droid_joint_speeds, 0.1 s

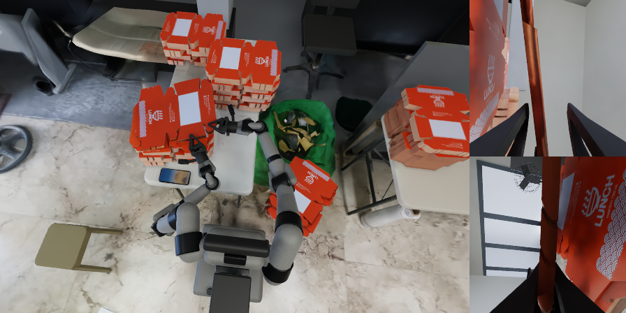R joints -50 -3 -28 -54 101 60 -10, 548 174 289, 8 99 -13, 21 -14 -97, 10. L joints 2 39 -33 -138 107 -76 -3, 479 251 273, 83 52 22, -29 7 95, 39. Camera -35 14 1244, 41 2 -91, 10 -99 2

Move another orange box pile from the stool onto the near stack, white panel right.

[0.00, 0.00, 0.00, 0.00, 0.00, 0.00, 0.00, 1.00, 0.49, -0.38, 0.02, 0.09, -0.70, 0.27, -0.30, 0.56]
